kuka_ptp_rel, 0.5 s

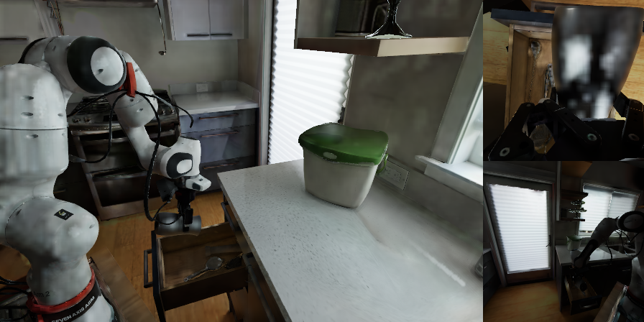R joints 26 15 -5 -141 5 144 35, 385 150 -114, -23 -5 -97, 31 94 -12, 76. Camera 24 -575 550, 61 66 -45, 73 -68 -1

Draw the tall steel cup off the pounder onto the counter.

PTP_REL {A1 0.23, A2 -2.90, A3 -0.47, A4 -0.93, A5 -0.96, A6 -1.05, A7 0.84}
GRIP(35.7)
